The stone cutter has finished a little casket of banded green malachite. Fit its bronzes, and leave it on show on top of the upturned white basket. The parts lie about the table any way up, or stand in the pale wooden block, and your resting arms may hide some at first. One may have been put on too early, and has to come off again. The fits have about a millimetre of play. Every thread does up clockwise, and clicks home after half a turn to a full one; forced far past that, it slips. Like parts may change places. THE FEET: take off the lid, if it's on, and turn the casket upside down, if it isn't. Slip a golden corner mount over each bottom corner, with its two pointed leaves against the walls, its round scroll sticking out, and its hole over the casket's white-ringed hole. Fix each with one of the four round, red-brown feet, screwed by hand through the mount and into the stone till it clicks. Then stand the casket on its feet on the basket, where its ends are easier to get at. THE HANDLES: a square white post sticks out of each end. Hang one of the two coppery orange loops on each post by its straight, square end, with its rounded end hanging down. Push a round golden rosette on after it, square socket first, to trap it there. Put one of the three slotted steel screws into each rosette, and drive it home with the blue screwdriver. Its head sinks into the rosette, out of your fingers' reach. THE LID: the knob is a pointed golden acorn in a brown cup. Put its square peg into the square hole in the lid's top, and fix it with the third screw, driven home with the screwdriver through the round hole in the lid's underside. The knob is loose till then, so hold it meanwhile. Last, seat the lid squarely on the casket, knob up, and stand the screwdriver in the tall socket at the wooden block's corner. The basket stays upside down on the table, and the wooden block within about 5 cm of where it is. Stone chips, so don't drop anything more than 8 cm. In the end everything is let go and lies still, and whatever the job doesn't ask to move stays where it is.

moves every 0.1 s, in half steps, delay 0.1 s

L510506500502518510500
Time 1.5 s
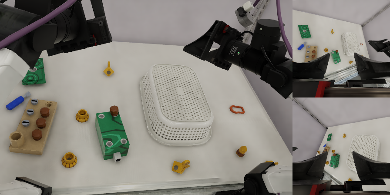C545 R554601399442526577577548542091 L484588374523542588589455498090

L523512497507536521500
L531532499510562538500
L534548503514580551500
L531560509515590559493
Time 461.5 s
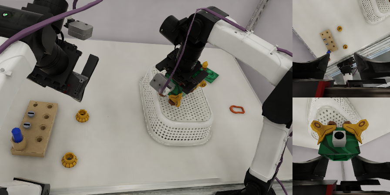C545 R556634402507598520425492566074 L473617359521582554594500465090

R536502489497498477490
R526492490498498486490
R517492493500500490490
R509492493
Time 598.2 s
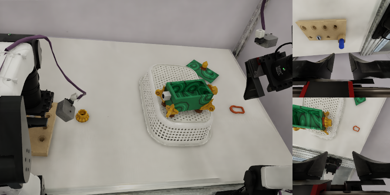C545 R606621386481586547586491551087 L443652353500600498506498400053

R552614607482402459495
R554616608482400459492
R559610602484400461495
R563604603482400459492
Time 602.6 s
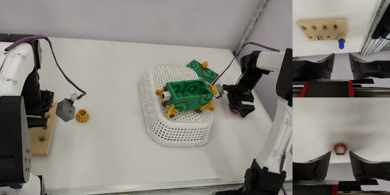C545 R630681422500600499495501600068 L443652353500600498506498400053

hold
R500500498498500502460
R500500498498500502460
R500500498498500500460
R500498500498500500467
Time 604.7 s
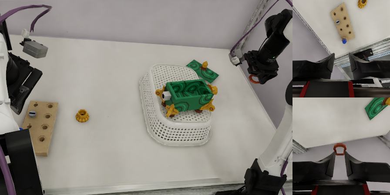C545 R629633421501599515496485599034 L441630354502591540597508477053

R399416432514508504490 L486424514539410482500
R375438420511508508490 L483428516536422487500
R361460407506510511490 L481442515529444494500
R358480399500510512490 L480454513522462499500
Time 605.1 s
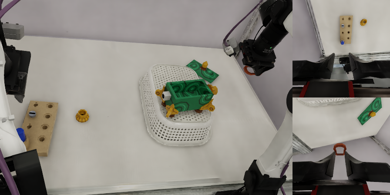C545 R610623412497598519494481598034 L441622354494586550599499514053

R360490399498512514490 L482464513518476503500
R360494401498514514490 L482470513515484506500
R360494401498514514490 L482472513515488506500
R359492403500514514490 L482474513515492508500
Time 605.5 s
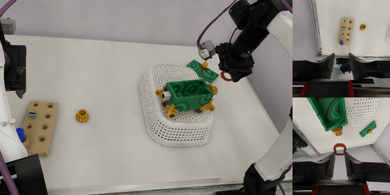C545 R588623399492598516493484598034 L441621354492585551598497521053

R361492403500512514490 L482474513515492508500
R363492406500512516490 L482474513515492508500
R360490411500512516490 L484476512513494508500
R353488420501510518490 L489480508509496505500
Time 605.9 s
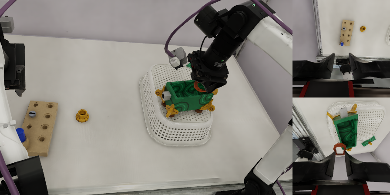C545 R564623383486598512490487599034 L440619355490584554597498522053

R347500430501508516490 L493490505
R348512434501508516490 L498498502
R357540443502508512490
R362562450502506510490 L500504500
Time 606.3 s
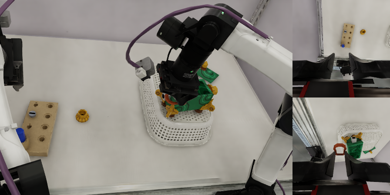C545 R539626367484598507487491599034 L439617356487581557597499524053

R373592456501506504490
R381612459500506500490
R391628459499506496490
R402640456496504489490
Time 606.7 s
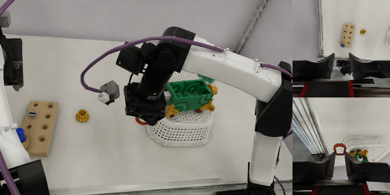C545 R523643358489599503485496599034 L439617356487581557597499524053

R402642452496502489490
R400640452496502489490
R403618463498500500490
R411598474501500506490
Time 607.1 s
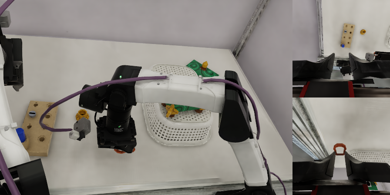C545 R514665351503600499484502599034 L439617356487581557597499524053

R441564487502502510490
R458538497504502513490
R472518500504502513490
R480510499504502511490
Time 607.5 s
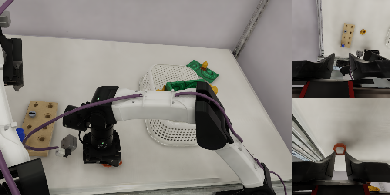C545 R507678349503600498483502599034 L439617356487582556597499524053

R490514498503502507490
R496516497
R496512497
R494508497
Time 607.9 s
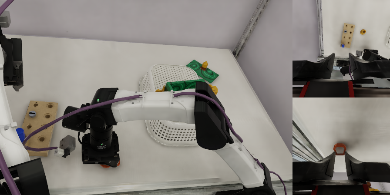C545 R507680349503600498484502599034 L439617356487582556597499524053

R490502498
R490500498
R492500497
R492500497
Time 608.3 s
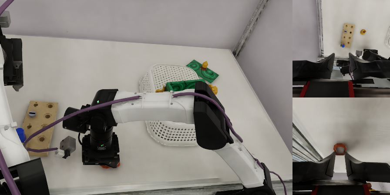C545 R507681349503600498484502599034 L439617356487582556597499524053

R492498497
R494498499
R494498499
R494498499
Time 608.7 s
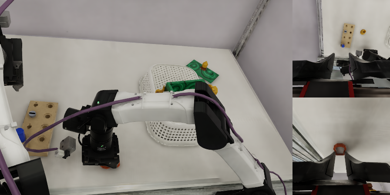C545 R507681349502600499484501599034 L439617356487582556597499524053

R494496499
R494496499
R494496499
R494496499
R496496499
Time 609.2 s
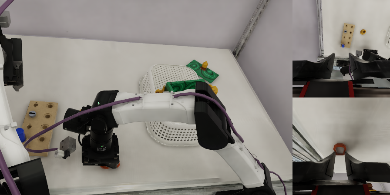C545 R506681349502600500484501599034 L439617356487582556597499524053

R496496499
hold
hold
hold
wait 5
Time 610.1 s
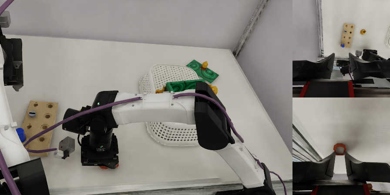C545 R506681349501600500484500599034 L439617356487582556597499524053

R502496500498500498535
R502496500498500498535
R502496500498500498532
R504498501
R508502501
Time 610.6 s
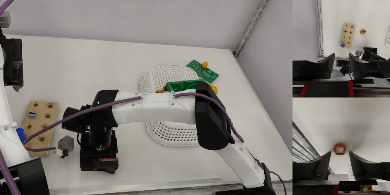C545 R505680348500600499484501599068 L439617356487582556597499524053

R508504501
R506506503
R510496502
R514488500499500494500
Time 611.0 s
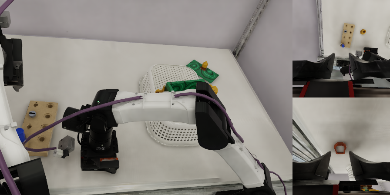C545 R506680348501600499484501599068 L439617356487582556597499524053

R514470500499500494500
R512450502
R502452502500500500500
R497460504502500502500
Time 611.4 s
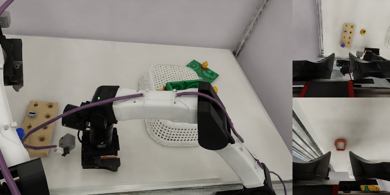C545 R506674348502600499484501599068 L439617356487582556597499524053

R505462509503506507500
R512458516505510509500
R538424530508522515500 L510510498495508505500
R562388542509530522500 L519518495493516509500
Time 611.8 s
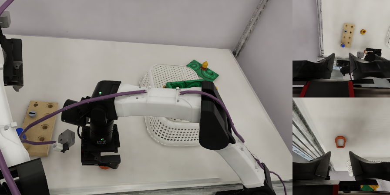C545 R507671348501600499486501599068 L439617356487582556597499524053

R582358557512538528500 L557544495483538516500
R587344566513542532500 L590562496479558521500
R591352565513542530500 L622576499476576523505
R596366560512540524500 L630580500478582523505
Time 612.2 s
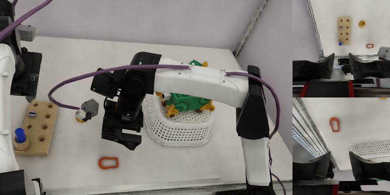C545 R519646356484599504504496600068 L452627354496588548600506496054

R596378558511540520500 L633582505478586523506
R596382558511540520500 L636584509480588521500
R593394567512542526500 L640586512479590521500
R586398574515544533500 L644590512479592519500
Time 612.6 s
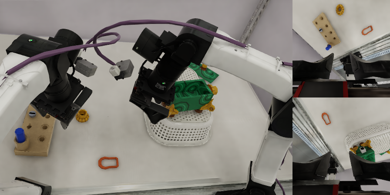C545 R533627365474596512524494597068 L474641352507595531584511447059

R592422587516548539500 L645590506479592519505
R597448592516550541500 L645590504477594517505
R612492598513554536500 L646592500477592517506
R614514603511554536500 L646592499475592514500
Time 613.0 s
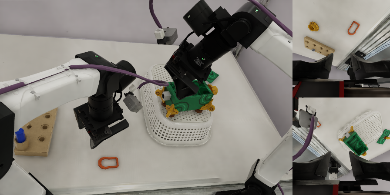C545 R552616377464589527550494586068 L495657350504599511548507413065

R605526595509550532500 L625580503483572507500
R596526588510546530500 L604568508490552498500
R564520567511532522500 L560548505497528495500
R545518550510522514500 L530532501499514496500
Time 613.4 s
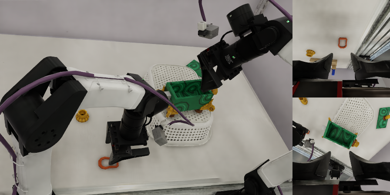C545 R570620388465586537573500569068 L508670349498600500521500402066

R517510535509510507500 L518514499499506496500
R500506524507502505500 L513508494
R495504521507500505500 L508508489
R495504519507500505500 L508506489
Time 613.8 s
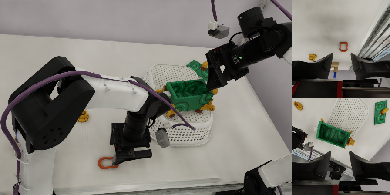C545 R574622390465584540577502564068 L510672351500600501519501402066

R495504519508500503500 L508506489
R497504520508500503500 L508506489
R497504518508500503500 L506504489
R498502514506500503500 L505504491
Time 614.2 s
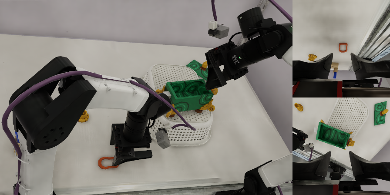C545 R574622391464584541577502563068 L510672350500600500518500402066

R497498508 L503502494
R497496504
hold
hold
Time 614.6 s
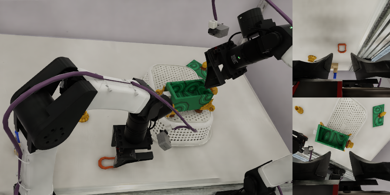C545 R573622393463582543577501563068 L511672349501600499517499401066

hold
hold
L503512505503502496500
L507522509505504493500
L505532507505502493500
